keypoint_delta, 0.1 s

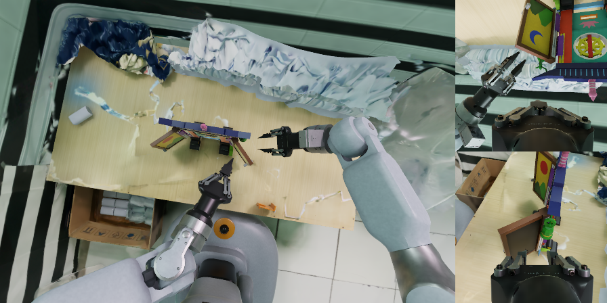R 104 773 75, -63 78 2, -5 -6 100, 35. L 6 635 15, 42 48 77, -90 11 42, 0. Camera 987, -1 100 6, 100 1 0

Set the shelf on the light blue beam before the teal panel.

R541507484542522479517519484 L500500500
